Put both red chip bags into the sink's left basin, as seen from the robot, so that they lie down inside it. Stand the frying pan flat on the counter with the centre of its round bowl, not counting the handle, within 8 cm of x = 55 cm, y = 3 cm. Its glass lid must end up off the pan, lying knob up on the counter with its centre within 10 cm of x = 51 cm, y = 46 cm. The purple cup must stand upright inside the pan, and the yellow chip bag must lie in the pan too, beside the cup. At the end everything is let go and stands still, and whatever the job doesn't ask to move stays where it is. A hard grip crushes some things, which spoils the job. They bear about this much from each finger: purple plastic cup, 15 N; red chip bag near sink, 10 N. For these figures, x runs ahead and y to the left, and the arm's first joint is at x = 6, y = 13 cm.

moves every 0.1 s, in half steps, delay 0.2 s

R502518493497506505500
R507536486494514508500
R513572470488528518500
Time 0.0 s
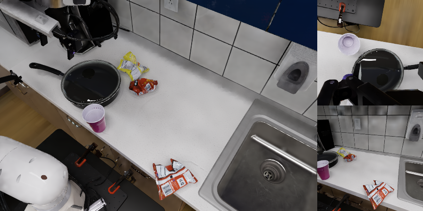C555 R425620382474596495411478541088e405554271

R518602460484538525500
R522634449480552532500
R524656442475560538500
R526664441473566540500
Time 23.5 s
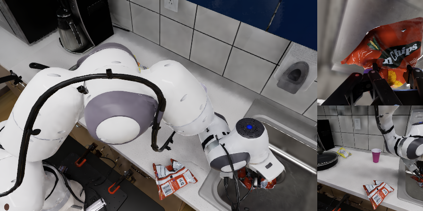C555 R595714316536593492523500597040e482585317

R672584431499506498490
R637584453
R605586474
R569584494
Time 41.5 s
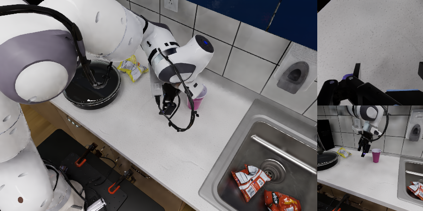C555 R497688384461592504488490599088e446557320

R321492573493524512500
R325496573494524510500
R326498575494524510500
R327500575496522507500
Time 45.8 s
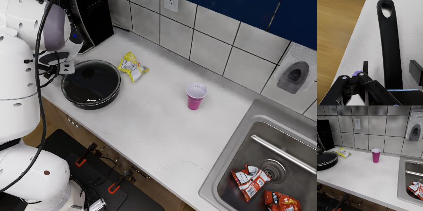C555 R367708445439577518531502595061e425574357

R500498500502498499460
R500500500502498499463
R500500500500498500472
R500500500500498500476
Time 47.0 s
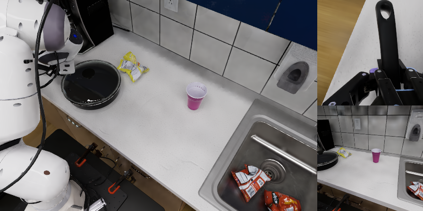C555 R367707445439577519530500595025e425574356

R605460389
R616460382
R622462383
R622464385
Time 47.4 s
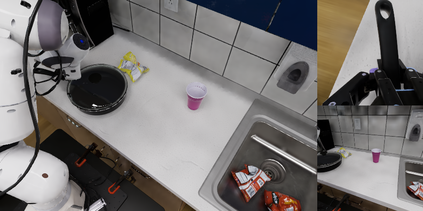C555 R377707436439577519529499596025e427569350

R621464387
R618466390
R617468394
R615470397
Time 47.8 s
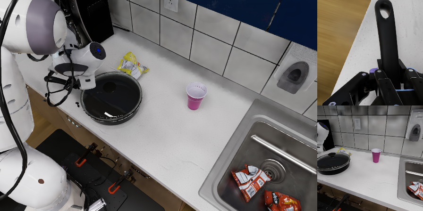C555 R395706422439577519529499596025e430562341

R616474399
R618476398
R620478400
R621480402
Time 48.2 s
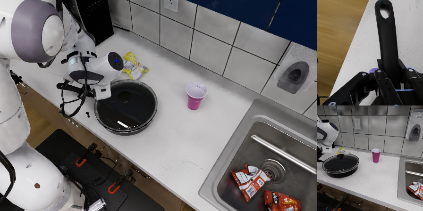C555 R413706410439576520530499595025e433559334

R614482408
R607482414
R588486425
R573488433
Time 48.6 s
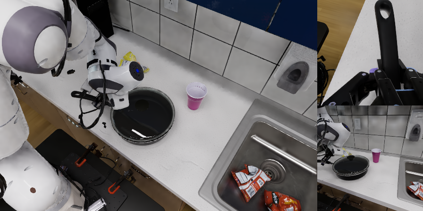C555 R432706399439577520530499595025e438558330

R554492444
R543496453
R526494464
R514492474
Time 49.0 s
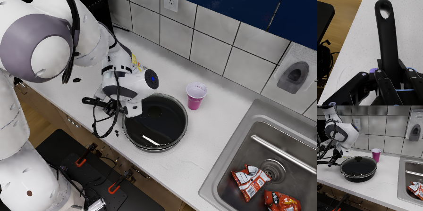C555 R444707392440577521530498595025e441558327

R505490480497498503540
R503490481495498503540
R503490481495498503540
R502492483497500503540
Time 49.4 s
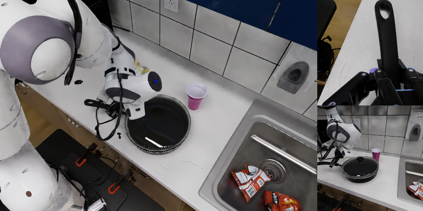C555 R446707391440577521530498595029e442558327

R499494488497502503540
R496496493496502501536
R493498496496500501527
R493498498498500499518
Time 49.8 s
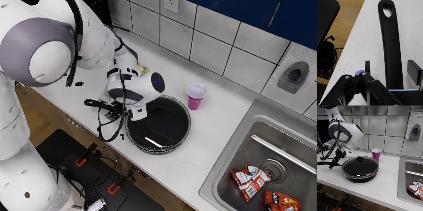C555 R447706389438576520530499596065e443558326

R494500500499500498509
R496500499
R497502497
hold
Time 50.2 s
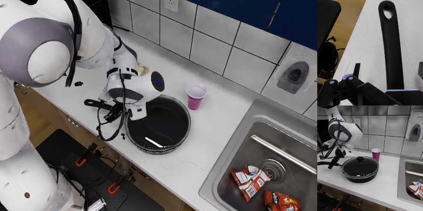C555 R446706389438576519529500596088e442557326

hold
R502504501
R503504503
R503504503
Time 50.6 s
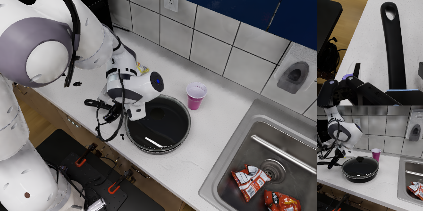C555 R446706388438576519529500596088e442557325

R503504503
hold
hold
hold
hold
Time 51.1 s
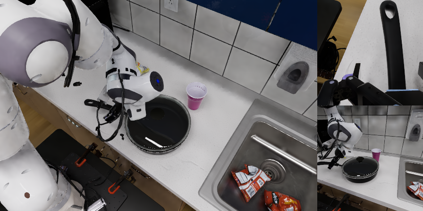C555 R446706388439577519529500596088e442557325

R512486497
R523470494
R548448487499500496500
R570428477497500495500
R595418469492500484500
R612416464489500476500
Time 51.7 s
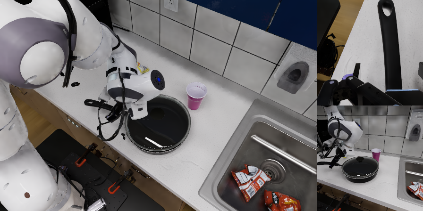C555 R450704388441578519530499595088e440556323

R628424460483500461500
R637432455481500451500
R647442455478500442500
R650448456477500438500
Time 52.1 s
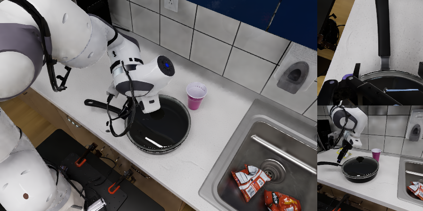C555 R467694383455588515530499595088e435552315

R636458458479500444500
R622464459483502451500
R596476464486502462500
R576484467488502470500
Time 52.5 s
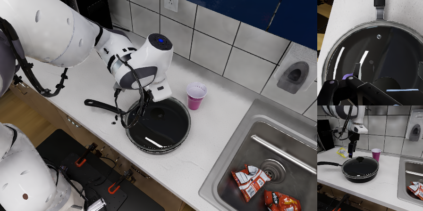C555 R488686379484599506529499596088e429550309

R549492475491500482500
R530498480494500491500
R518500481495500495500
R516502481
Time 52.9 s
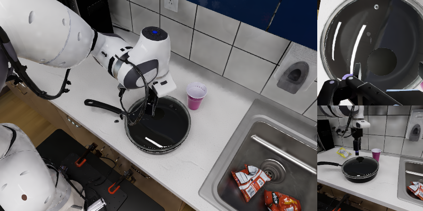C555 R498683377498600502529498596088e428550308

R516502481
R514502482
R510502485
R508502490
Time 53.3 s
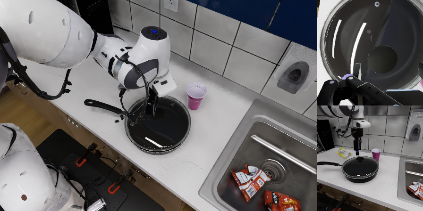C555 R499683376500600501529499596088e428550308

R503502495
hold
hold
hold
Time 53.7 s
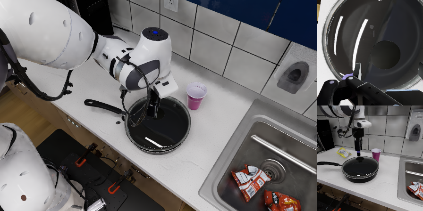C555 R500683374501600500529500596088e428550308

R498520499
R498538499
R499558498
R502572501
R505570503
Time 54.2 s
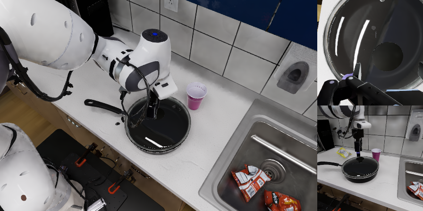C555 R499685374500600500529500596088e429550308

R505564505
R508542506
R508524506
R508512506502500499460
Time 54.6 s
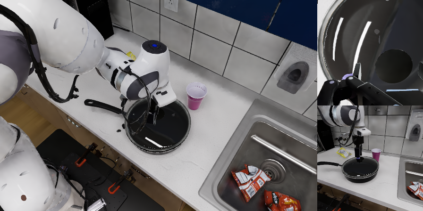C555 R499694373500600499529501596088e434551312

R508504508502500499460
R508502508502500499460
R506504507502500499460
R503506503501500502460
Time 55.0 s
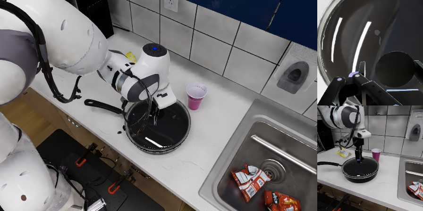C555 R499695373500600500529500596070e435552314

R500508500499500502460
R500508500499500502460
R500508500499500502460
R500508500
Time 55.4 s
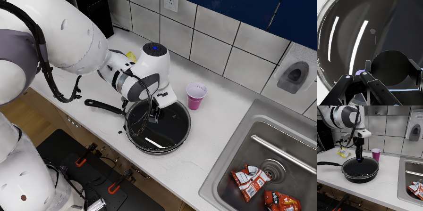C555 R500695374501600500529499596059e435552313

R500508500
R500508500
R500508500
R500508500
R500508500
R500508500
R500508500
R500508500
R498486501
R496462501
R486434508
R476408517
R443394542
R412388565
R375406589
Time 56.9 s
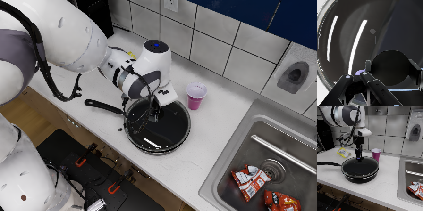C555 R499692374499600498529502596059e434552313

R351426600
R341446602
R338458599
R343462595
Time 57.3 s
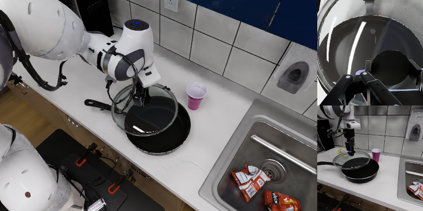C555 R483684387500600498528502596059e427550311

R348460596
R351460602
R351462608
R352464612
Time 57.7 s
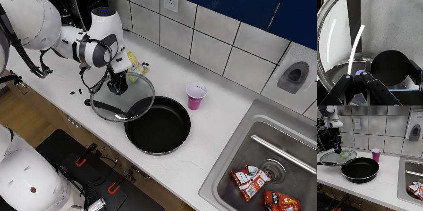C555 R459684402500600499528501596059e423550313

R352468614
R356474613
R359478614
R366490610
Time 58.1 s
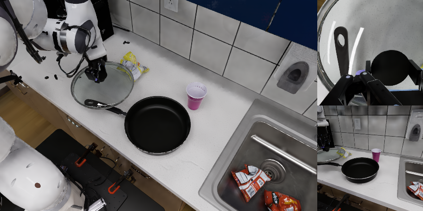C555 R436683417499600500529500596059e422552320

R374500608
R401518588
R428532571
R461546548
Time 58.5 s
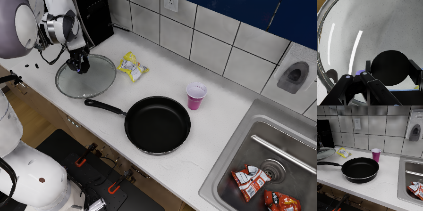C555 R416686431499600500529500596059e423556331

R481552536
R493556529505502497490
R497556528507502496490
R497546526507502496490
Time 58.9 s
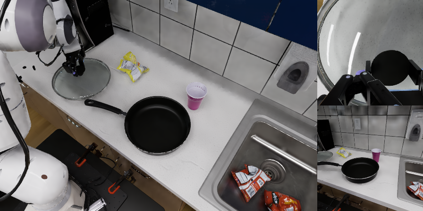C555 R409697435498600497529503596059e426563343

R494536524507500496490
R494520524507500496490
R494510522507500496490
R494508516505500497490
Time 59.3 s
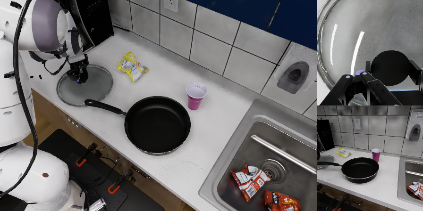C555 R409709436498600497530503595059e427568349

R494508516
R493508514
R495506514
R495508514504500499529
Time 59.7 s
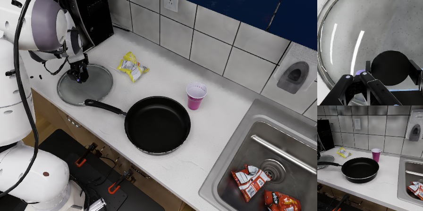C555 R409709437499600498530502595059e427568350

R495508514504500499529
R495508514504500499529
R493502514504500499521
R495494512504500499513
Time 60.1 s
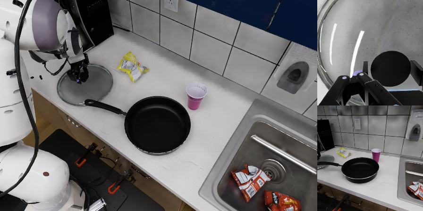C555 R409710437499600498530502595070e427569350

R496486507
R499486502
R501488498
R503490495
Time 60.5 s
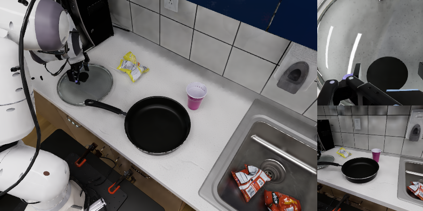C555 R408711439499600500530501596087e427570352

R504492493
R504494493
R502496491
R501498489
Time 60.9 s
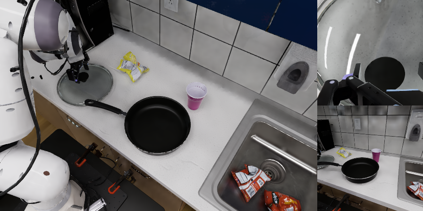C555 R408710440499600500530500595087e427570352

R501500489
R500500492
R500500494
hold
